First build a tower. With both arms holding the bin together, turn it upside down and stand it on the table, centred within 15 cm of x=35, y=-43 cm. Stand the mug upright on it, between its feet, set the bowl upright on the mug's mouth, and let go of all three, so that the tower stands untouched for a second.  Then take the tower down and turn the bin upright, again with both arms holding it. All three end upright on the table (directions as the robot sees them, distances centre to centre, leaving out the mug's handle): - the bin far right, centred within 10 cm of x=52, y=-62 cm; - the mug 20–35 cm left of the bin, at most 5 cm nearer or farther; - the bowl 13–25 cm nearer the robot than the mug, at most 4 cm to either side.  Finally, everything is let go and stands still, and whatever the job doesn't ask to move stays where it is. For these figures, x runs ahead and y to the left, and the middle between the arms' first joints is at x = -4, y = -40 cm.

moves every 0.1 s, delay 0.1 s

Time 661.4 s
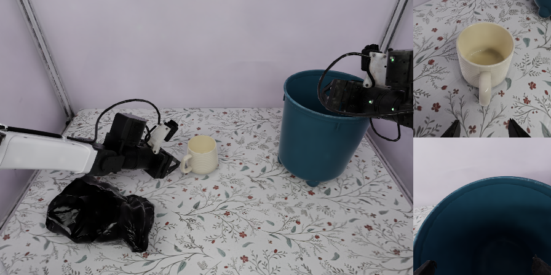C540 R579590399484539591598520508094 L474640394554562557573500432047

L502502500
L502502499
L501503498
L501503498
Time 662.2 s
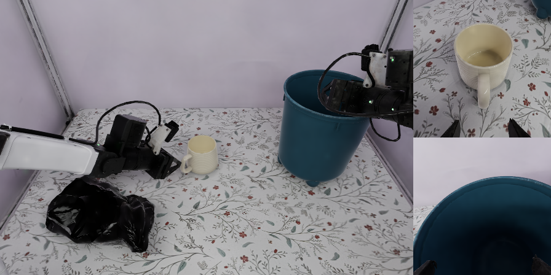C540 R579590399484539591598520508094 L474640394555561557572500431047

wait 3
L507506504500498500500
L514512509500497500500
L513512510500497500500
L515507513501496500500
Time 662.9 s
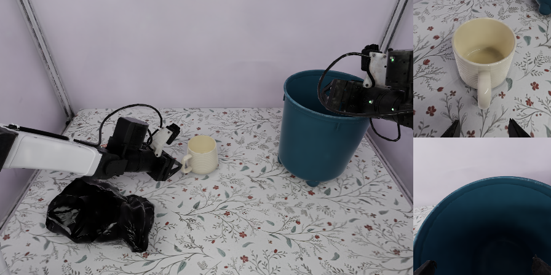C540 R579590399484539591598520508094 L475645394554563556572499431047

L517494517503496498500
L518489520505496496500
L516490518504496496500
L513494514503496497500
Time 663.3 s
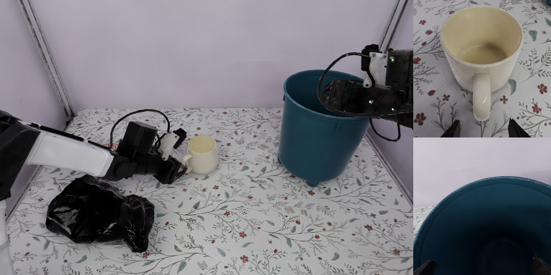C540 R579590399484539591598520508094 L478649397553564556572500431047

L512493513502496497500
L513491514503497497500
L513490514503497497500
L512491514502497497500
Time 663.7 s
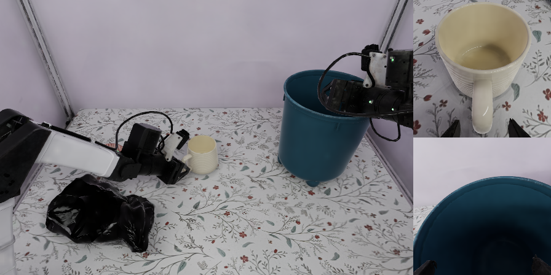C540 R579590399484539591598520508094 L480651398553563556573500431047

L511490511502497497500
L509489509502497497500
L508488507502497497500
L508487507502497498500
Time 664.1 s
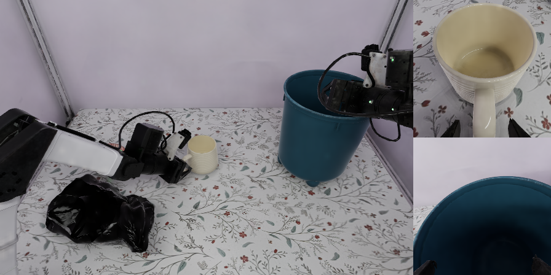C540 R579590399484539591598520508094 L481652400553563556573500431047

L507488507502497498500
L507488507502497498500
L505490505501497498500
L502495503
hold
